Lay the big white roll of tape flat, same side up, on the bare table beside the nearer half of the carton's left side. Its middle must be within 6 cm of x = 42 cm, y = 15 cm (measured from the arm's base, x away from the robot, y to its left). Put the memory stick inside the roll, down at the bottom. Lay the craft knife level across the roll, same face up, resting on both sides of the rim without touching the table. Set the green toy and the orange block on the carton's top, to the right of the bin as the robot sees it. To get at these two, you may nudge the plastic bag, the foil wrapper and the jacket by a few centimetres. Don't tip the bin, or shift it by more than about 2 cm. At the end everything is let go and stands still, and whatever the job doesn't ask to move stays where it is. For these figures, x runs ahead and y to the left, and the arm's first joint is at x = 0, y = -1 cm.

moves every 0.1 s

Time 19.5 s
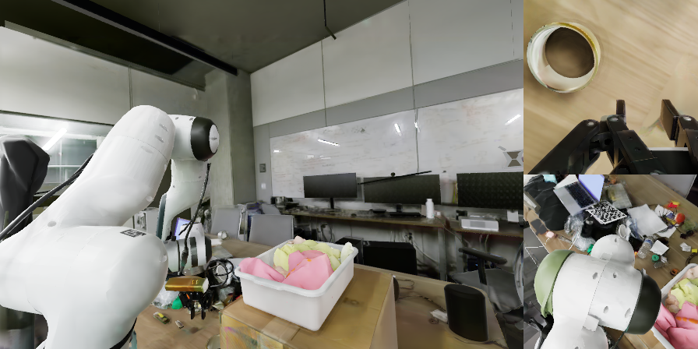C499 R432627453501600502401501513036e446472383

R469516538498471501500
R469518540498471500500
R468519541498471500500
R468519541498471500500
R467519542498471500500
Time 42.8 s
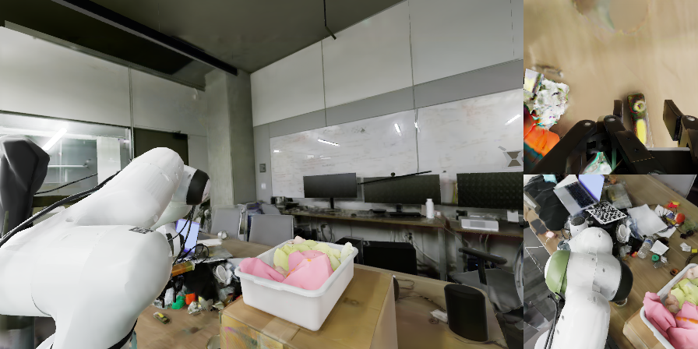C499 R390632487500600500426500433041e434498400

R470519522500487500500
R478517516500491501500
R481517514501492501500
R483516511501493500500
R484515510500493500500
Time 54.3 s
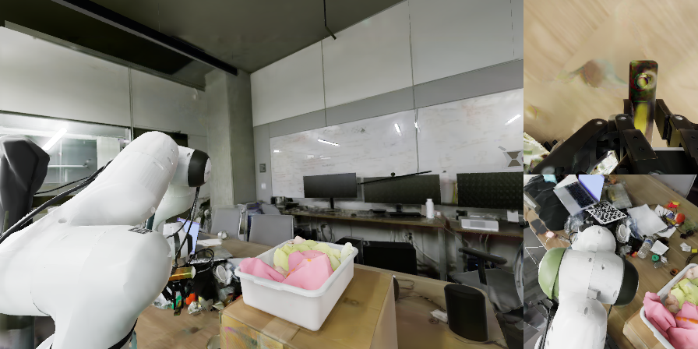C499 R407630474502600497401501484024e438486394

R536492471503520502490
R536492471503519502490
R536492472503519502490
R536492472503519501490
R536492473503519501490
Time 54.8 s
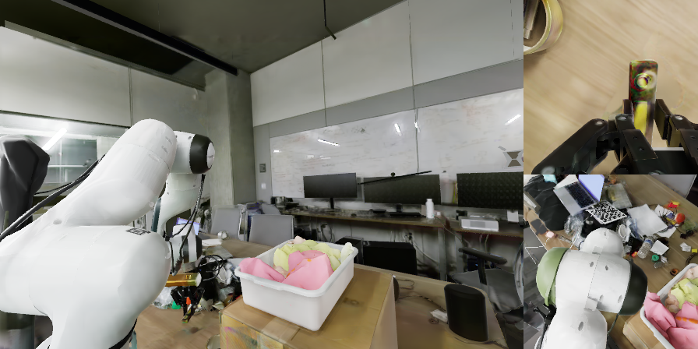C499 R422630463502600497400502508024e441478389

R535492474503519501490
R535492475503519502490
R535492476503520502490
R534493477503519501490
R535494477504516501490
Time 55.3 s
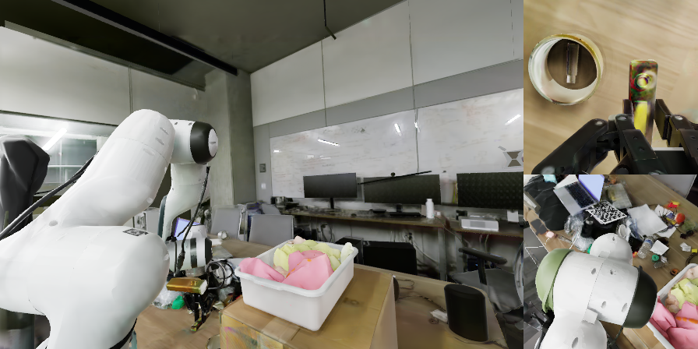C499 R436630451501600497405502531024e445473384

R535496477504513501490
R535498477504510501490
R533502480503507501490
R529505485503504501490
R523506490503501501490
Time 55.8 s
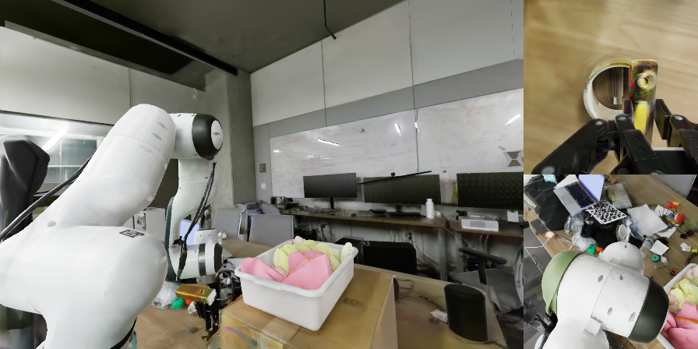C499 R449632440501600496410502543024e449471381

R519506495504499501490
R512504501504498501490
R508507505504498500490
R504509509504497500490
R503511510503497500490
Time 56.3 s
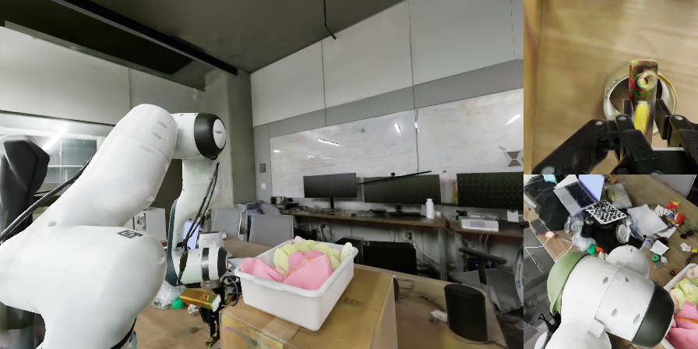C499 R453633436500600497410501544024e451471381

R502513511503497500490
R502513512503496500490
R503514513504496500490
R503514514504496499490
R503513515503496499490
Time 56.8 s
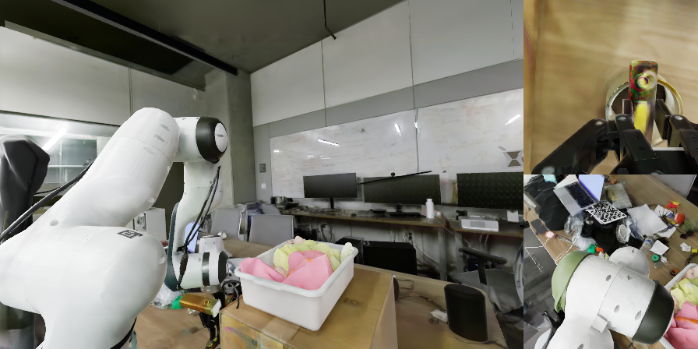C499 R453637435499600497410501544024e452473383

R502511516503496499490
R502508517503497499490
R503506517504497499490
R503505517504497499490
R503505516503497500490
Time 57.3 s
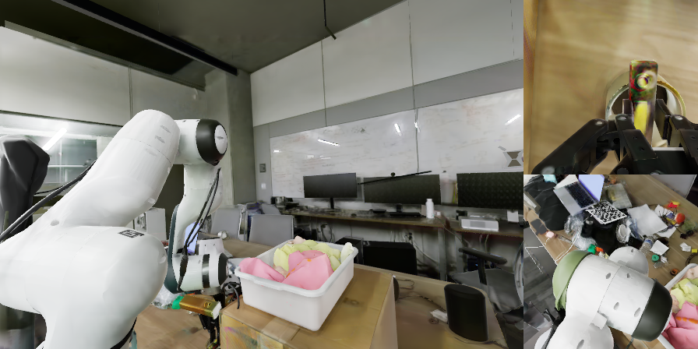C499 R453638435500600497410501544024e451474384

R502505516503497500490
R502504514503497500490
R501504510
R501503505
hold
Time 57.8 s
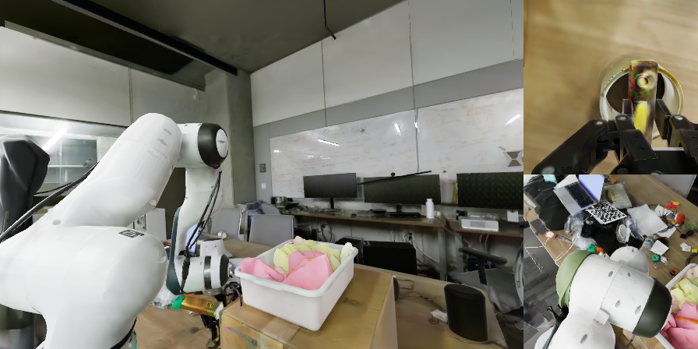C499 R453639439500600500409500541024e452476385

hold
R500498499
R500498499
R500498499
R500498499
R500498499
R500498499
R500498499
R500498499
R500498499
R500498499
R500498499
R500498499
R500498498
R500498498
R500499498
R500499498
hold
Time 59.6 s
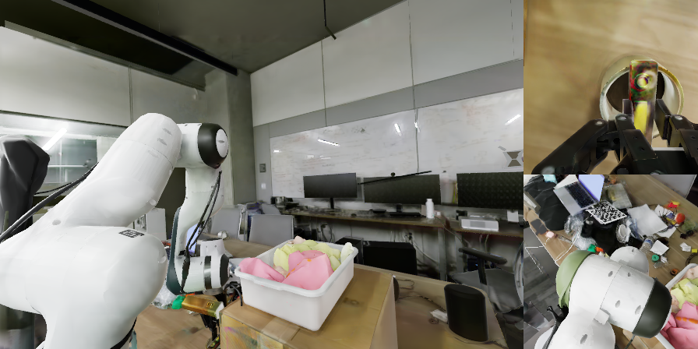C499 R454639439500600500409500541024e452476385

hold
hold
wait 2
R500500500499500500524
R500500500499500500524
R500500500499500500524
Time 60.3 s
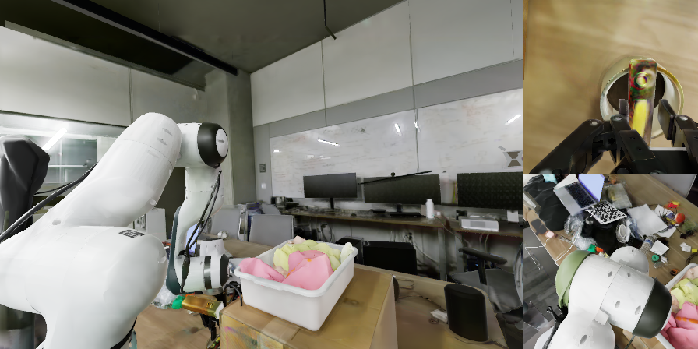C499 R454639439500600500409500541036e452476385

R500501500499500500517
R500501499499500500508
hold
hold
hold
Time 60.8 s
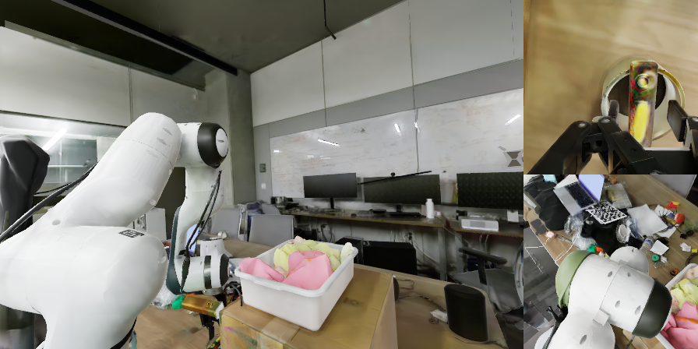C499 R454639439500600500409500541048e452476385

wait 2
R499500502
R499500502
R499490502
R499480501
R495461506
R491446509502500500500
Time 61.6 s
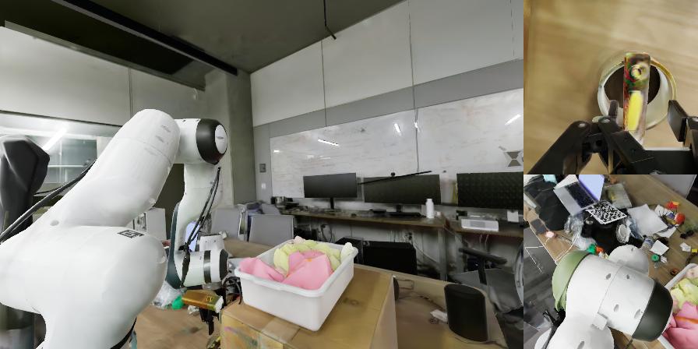C499 R453634441500600499409500541048e451473383

R481454517504499499500
R474468521507497499500
R467485524508496498500
R471497518506498499500
R471505523507498499507
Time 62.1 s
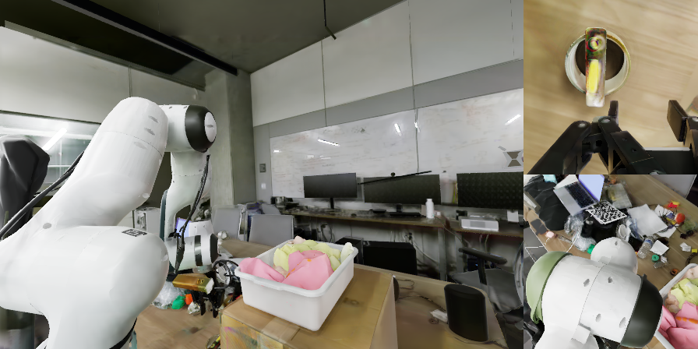C499 R443623449502600506407500536049e445467378

R473508530508498498507
R473511537510497498506
R477514533508497499500
R475516534508497499500
R474517536509497499500
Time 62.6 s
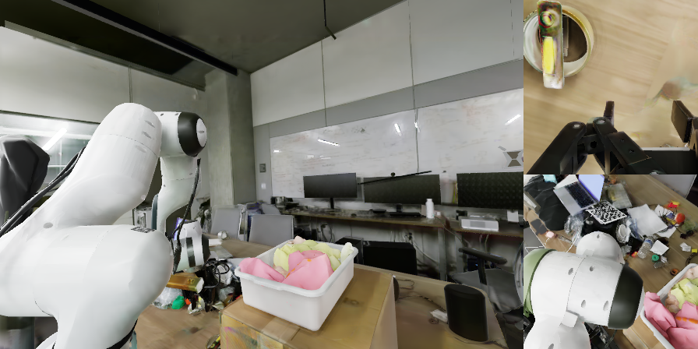C499 R434623459503599514405499532055e437470382

R471517541510497498500
R475517534508497498500
R473517535508497498506
R473517537509496498506
R471517541510496498505
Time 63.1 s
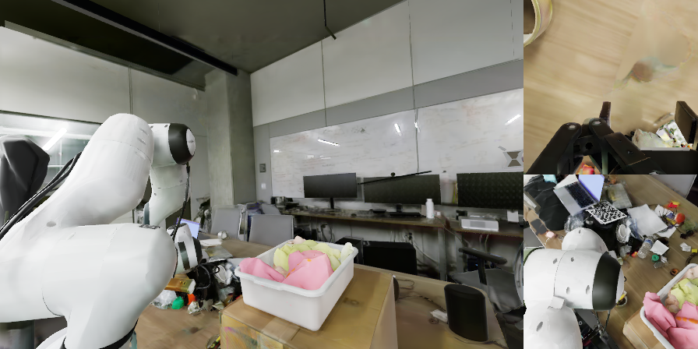C499 R424625469505598522404499528061e429475387

R476516534508497499500
R475517535508496499500
R474517537509496499500
R472517541510496498500
R475517534509497499500
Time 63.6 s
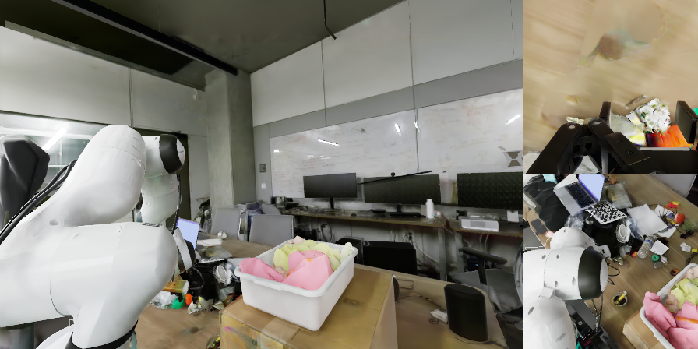C499 R413627482506595531403499522062e419482391

R473518535509496499506
R472518537509496499506
R470518541510496498505
R475516535509497499500
R472517535509496499500
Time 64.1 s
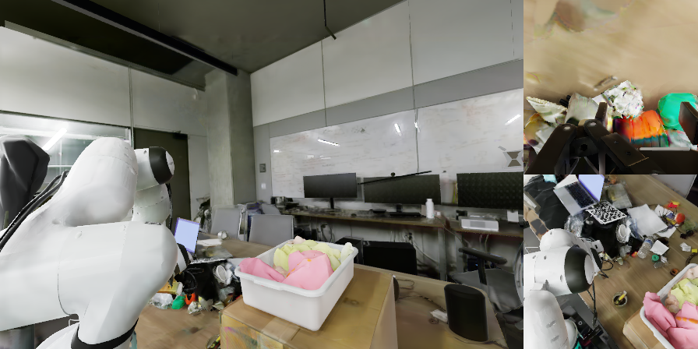C499 R403630493506592539401500517068e411491393

R472517536509496499500
R472517537509496499500
R474517535509497499500
R481516525507498500500
R484515521506498500505
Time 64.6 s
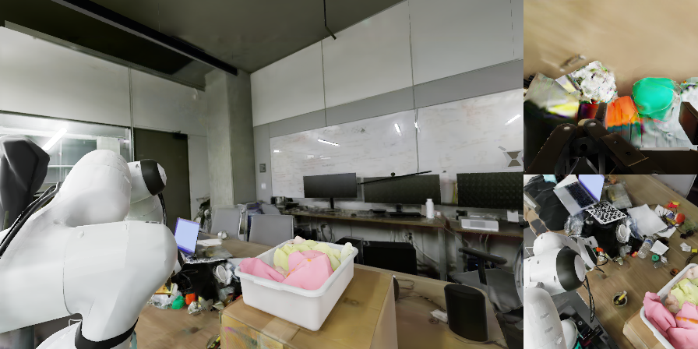C499 R394632502506589545401500513068e404499395

R487513519506498500505
R488512518506498500500
R488512517506498500500
R488512514505498501500
R489512512505499501500
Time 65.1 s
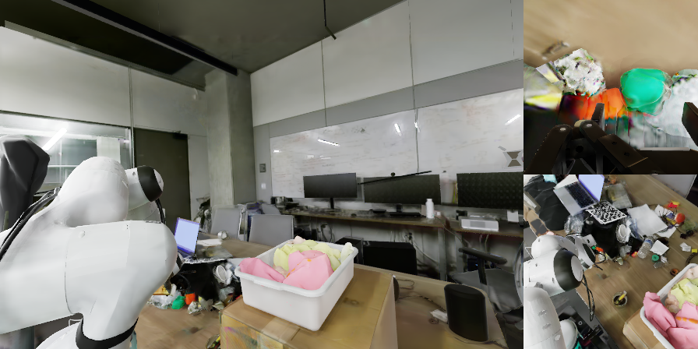C499 R391633507506587549401501511073e402504395

R490511511504499501500
R491511511504499501500
R491511510504499501500
R494511507503499501500
R496511505503499500500
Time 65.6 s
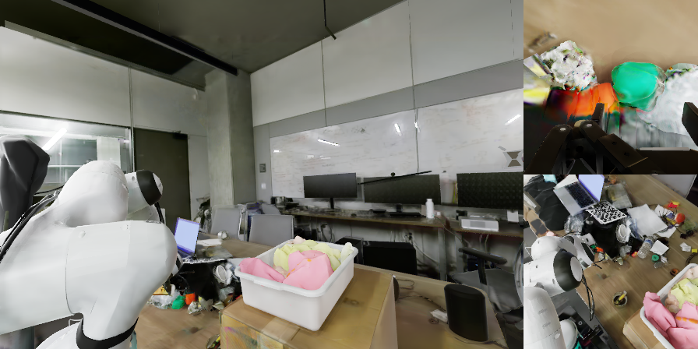C499 R388633510506586551401501510073e401507396

R497510503
R497510502
R497509501
R497509501
R498508501
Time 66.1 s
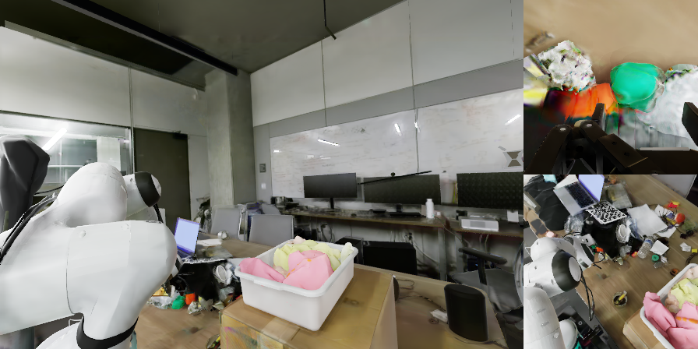C499 R388635511506585552400501510073e400508396

R499506501
R499503501
hold
hold
R500498500
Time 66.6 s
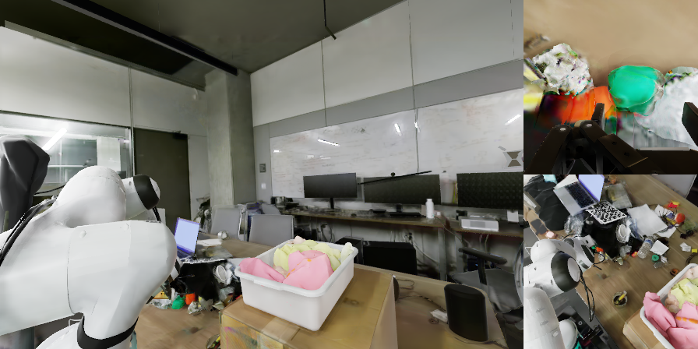C499 R388636511505585553400501509073e399510396

hold
hold
R501500498
R501500498
R501500498
R501500498
R501500498
R501500498
R501500498
R501500498
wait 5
R500507507
R500516513500498501500
R500522518
R500528523500497500500
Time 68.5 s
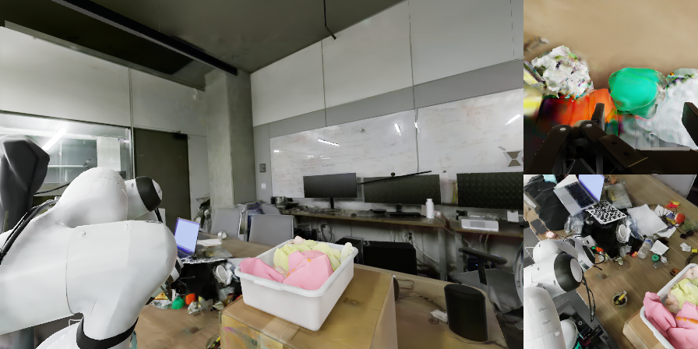C499 R388638512505585552400499510073e401512397

R500527523500496499500
R498524522500496499500
R497519519500496499500
R497516517501497499500
R497513515501497499500
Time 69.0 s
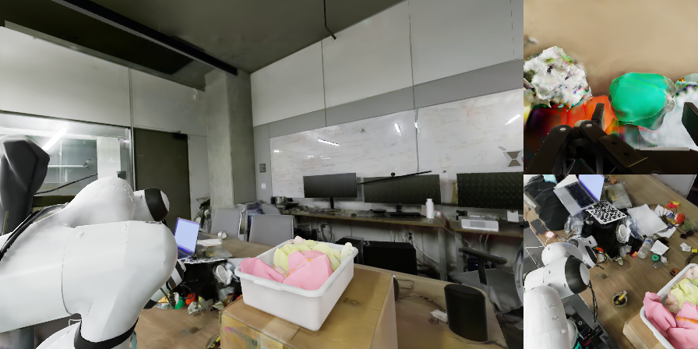C499 R389644516504585552400499508073e404519400

R497511512
R498510510
R498508509
R497511508500498499508
R497515507500498499508
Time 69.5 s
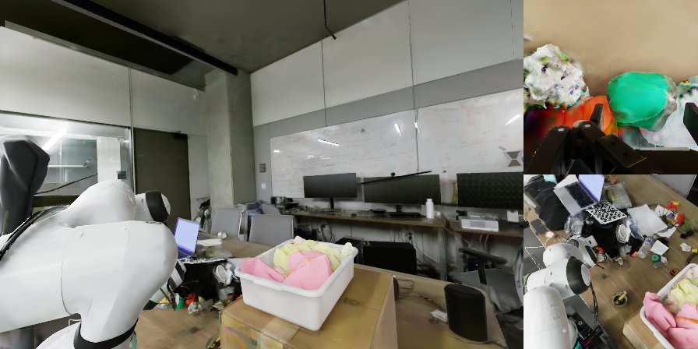C499 R388645517504585553400499508078e404522400

R497515506500498499506
R497516506
R497516506
R496515507
R496515507
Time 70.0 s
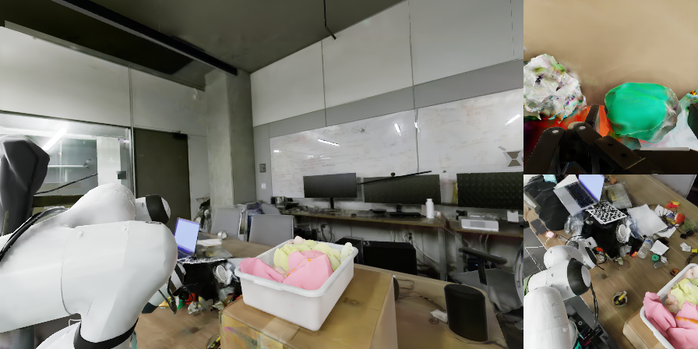C499 R388648517504585553400500507081e404525400

R497515507
R497514507
R498513507
R498511507
R499509507
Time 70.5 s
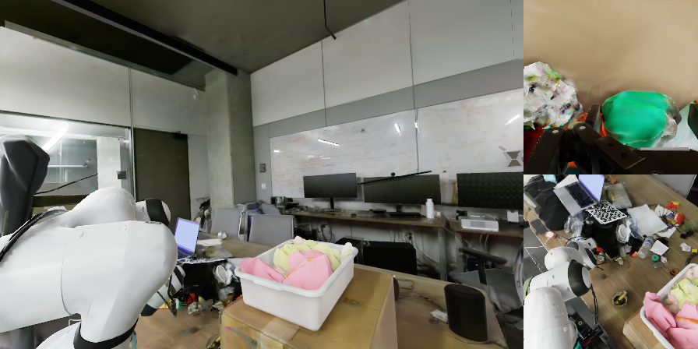C499 R387651517503585553400500507081e404527400

R499508507
R499507506
R499507506500499500460
R498506505500499500460
R498504504500499500460
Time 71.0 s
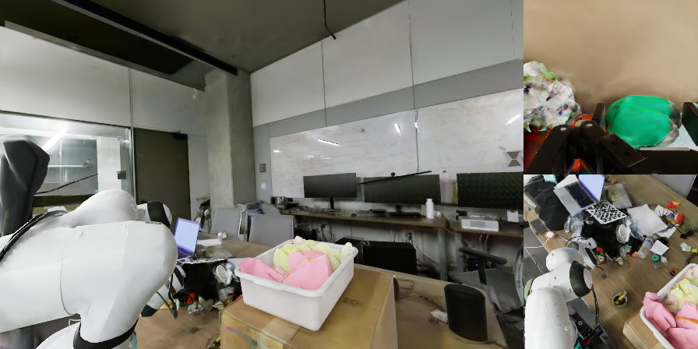C499 R387651519503585553400500507071e405529400

R499504502500499500460
R500505499499499499460
R500505497499499499460
R500505496499500499460
R500505496
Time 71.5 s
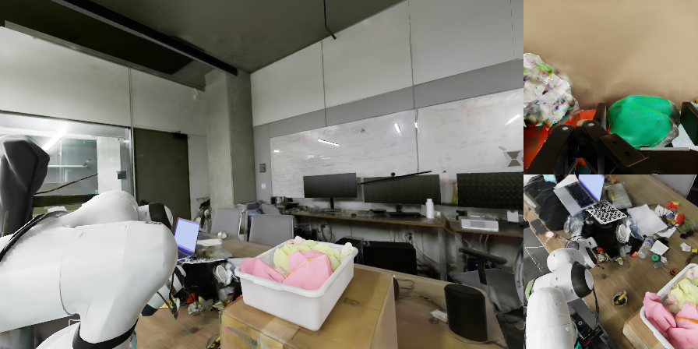C499 R387651520503584553400500506070e405529400

R501505496
R501505496
R501505495
R501505495
R501505495
R501505495
R501505495
R501505495
R501505495
R501505495
R501505495
R500499495
R500494495
R500489493
R500483492
R500475486
R500466479
R501453470
R504443464499500500460
R508439460500500500460
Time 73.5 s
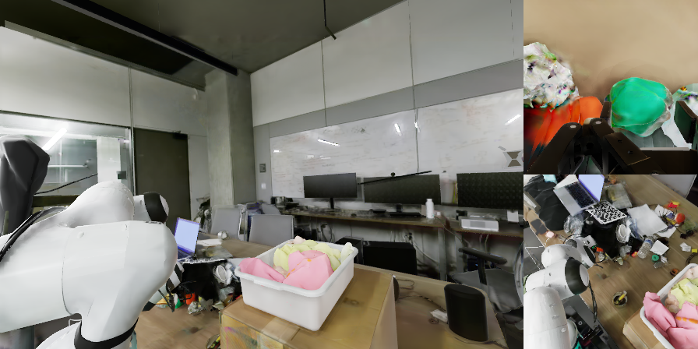C499 R385643517503584553400500505057e403521399

R511440457499501500460
R512454462499501500460
R500500500500500500460
R500500500500500500460
R500505503500500500463
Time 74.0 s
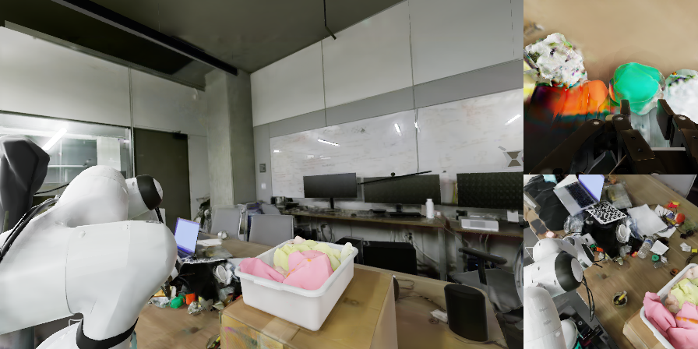C499 R386635513503585553400501505029e401510397

R500502502501500500471
R501497502501500500480
R501493501501500500490
R501492501
R502492500
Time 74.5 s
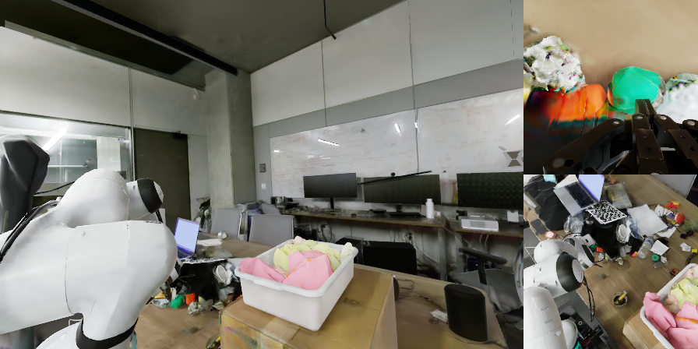C499 R386637513503585553400501505000e401513397

R502493500
R502493499
R502494499
R501495498
R500497497
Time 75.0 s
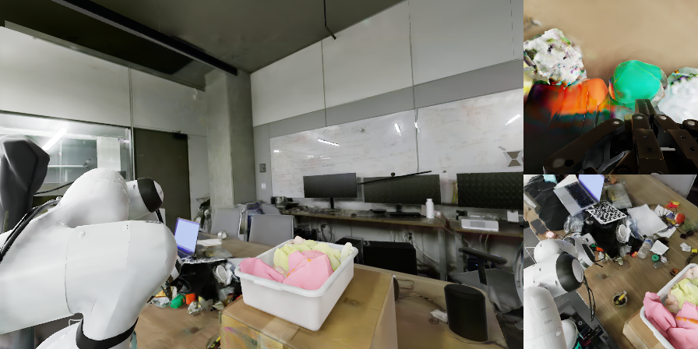C499 R386636514503584554400501505000e401512397

R500498495
R500500495
R500500496
R499500497
R499500498
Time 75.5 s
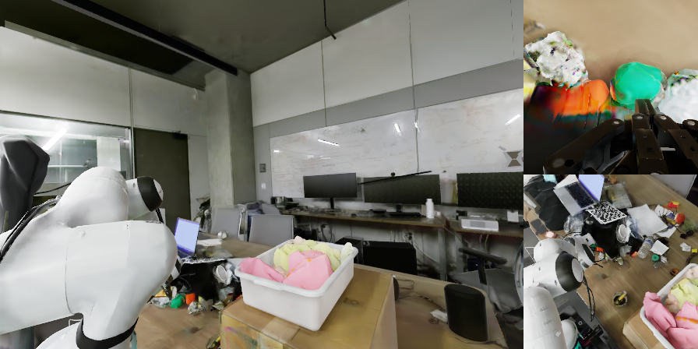C499 R387636513503584553400501505000e401511397

R499500499
hold
hold
hold
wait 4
R499500501500500500540
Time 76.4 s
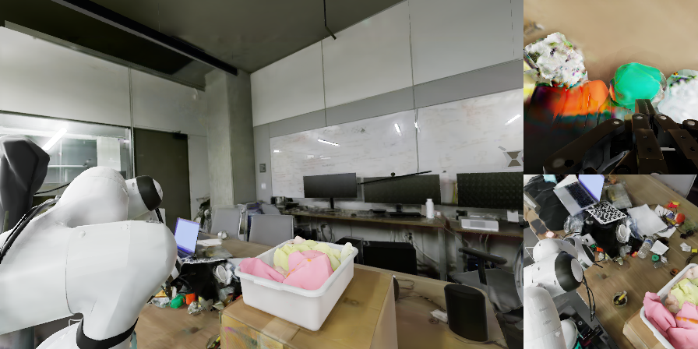C499 R386635513503584554400501505000e401511397

R499500501500500500540
R500500501500500500540
R500500501500500500540
R500500501500500500540
R500500501500500500540
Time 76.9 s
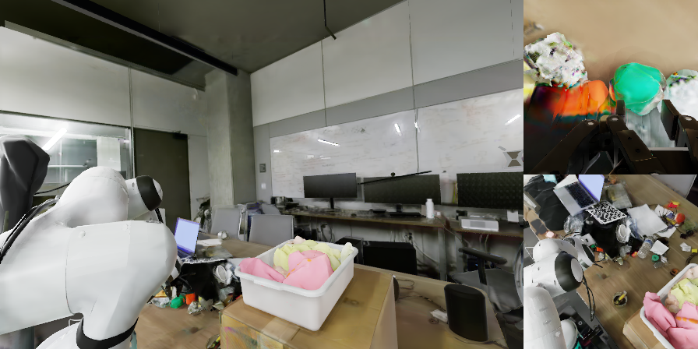C499 R386635513503584554400501505041e401511397

R500500501500500500536
R500500501500500500528
R500500501500500500520
R500500501500500500511
hold
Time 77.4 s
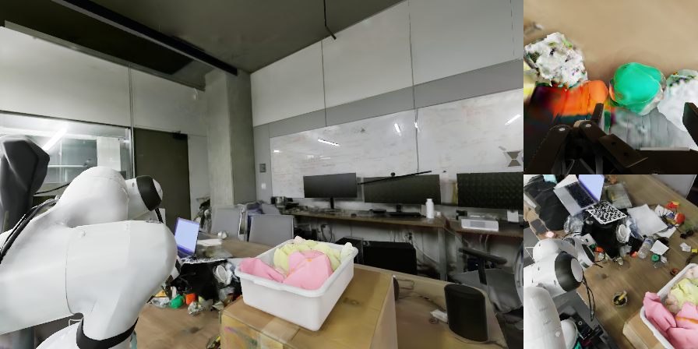C499 R386635513503584554400501505074e401511397

hold
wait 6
R499506505499505501500
R498511509499511501500
R497515513499514501500
R495519514499514501500
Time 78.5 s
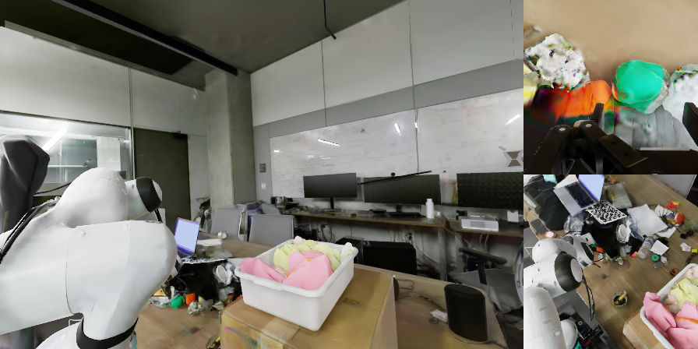C499 R387636515507585552401500513073e400512397

R495518512500511500500
R496518510500507500500
R498516509501504500500
R499516509
R500515509
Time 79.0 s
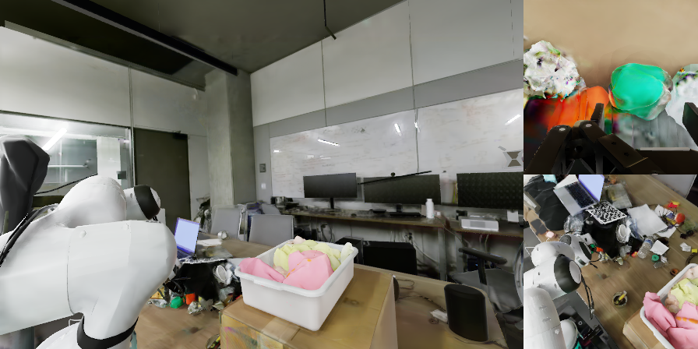C499 R386640517510585551402500520073e399518397

R500515508
R500515508
R500512507
R500510505
R499508504
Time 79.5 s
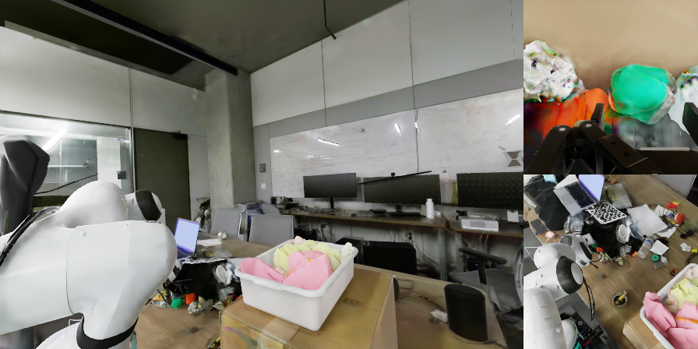C499 R386642519511585552402500520073e399522398

R499507502
R499507502
R499507501
R499507501
R499505500
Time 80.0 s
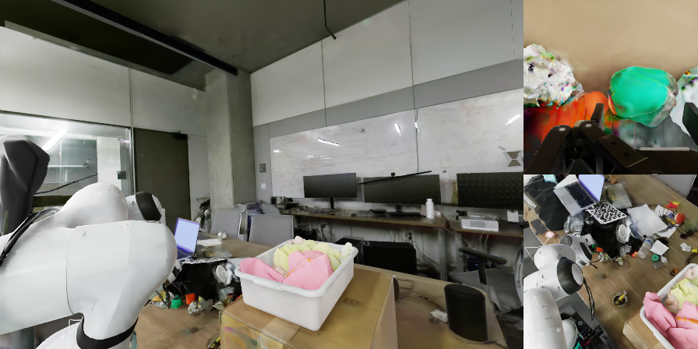C499 R386644519511585552402499522073e399523398

R499502500
hold
hold
hold
hold
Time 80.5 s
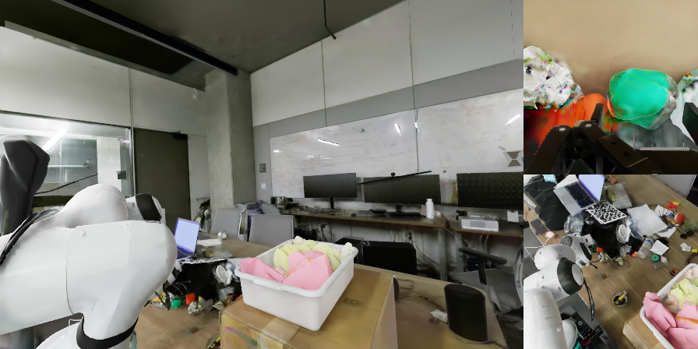C499 R386644520511585552402500521073e399524398

hold
R500502501
R500506503
R500509505500500499500
R500513507
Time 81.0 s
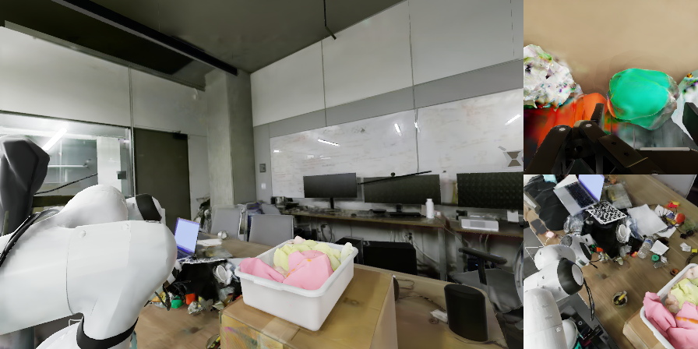C499 R386644520512585551402500521073e399525398

R500512506500499499509
R499511504500499500509
R497509503500499501507
R494508503
R493506502
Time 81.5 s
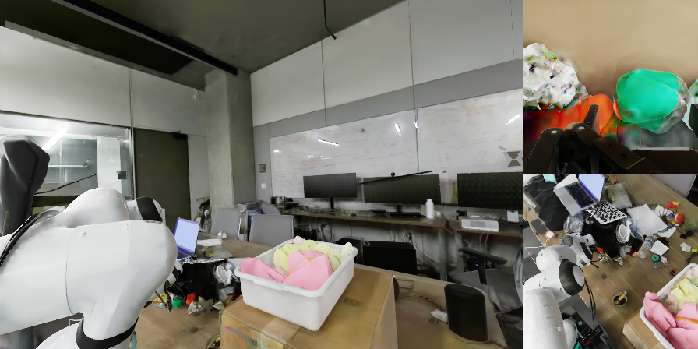C499 R388646521513585551402502521082e400527398

R493505502
R492505502
R492505502
R492505502
R492505502
R492509502
R493512503
R493514504
R492514504
R491515504
